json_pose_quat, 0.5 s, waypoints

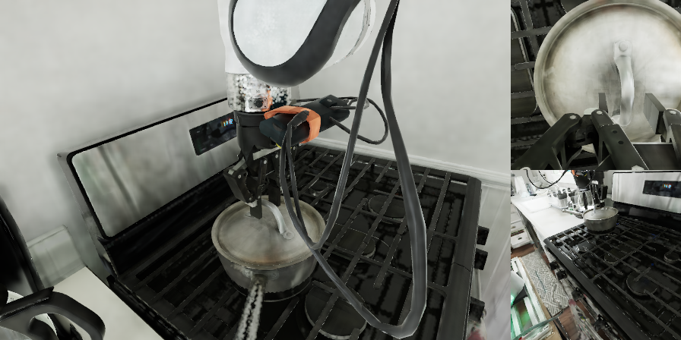R 542 29 178, 0 0 -100, 15 99 0, 41. Camera 306 352 453, 55 -70 -46, -81 -59 -7
{"arm": {"position": [0.542, 0.029, 0.178], "rotation": [0.001, -0.077, -0.997, -0.001], "gripper": 0.041}}

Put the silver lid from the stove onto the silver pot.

{"arm": {"position": [0.541, 0.029, 0.195], "rotation": [0.004, -0.078, -0.997, 0.001], "gripper": 0.084}}
